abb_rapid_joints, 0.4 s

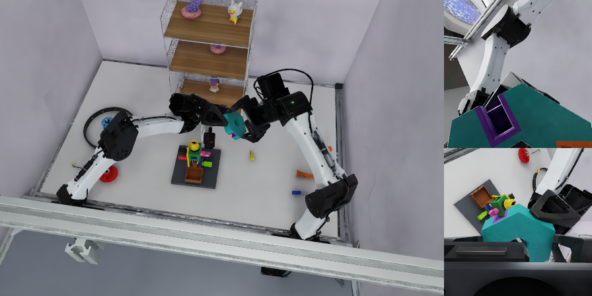R joints 35 88 106 -73 -27 77, 249 -135 339, 16 67 -73, 50 58 64, 86. L joints -48 141 115 78 70 84, 253 -124 326, -56 -80 23, 48 -53 -70, 87. Camera -390 -180 1202, 53 7 -84, 15 -99 1
T_ROB_R: MoveAbsJ [34.7,87.9,106.3,-72.8,-27.0,77.2], vmax, fine, tool0;
T_ROB_R: g_MoveTo 86.2;
T_ROB_L: MoveAbsJ [-48.1,141.3,114.8,78.2,70.3,84.2], vmax, fine, tool0;
T_ROB_L: g_MoveTo 86.8;

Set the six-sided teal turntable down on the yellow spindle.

T_ROB_R: MoveAbsJ [31.8,88.4,112.7,-82.3,-29.4,73.5], vmax, fine, tool0;
T_ROB_R: g_MoveTo 97.8;
T_ROB_L: MoveAbsJ [-48.1,141.1,114.5,77.5,70.5,84.2], vmax, fine, tool0;
T_ROB_L: g_MoveTo 46.0;
